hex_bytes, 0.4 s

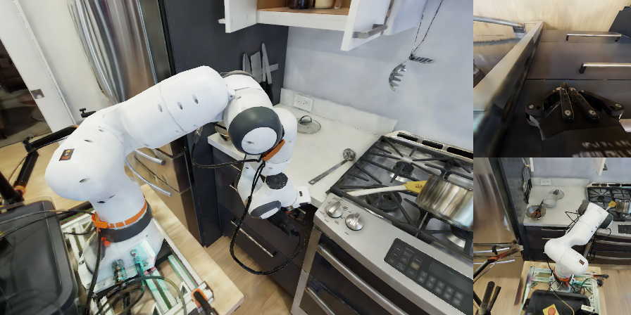R 231 794 666, 34 88 32, -70 1 71, 0. Camera 632, -1 58 81, 100 2 0

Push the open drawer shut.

7FC800803800800800FFF
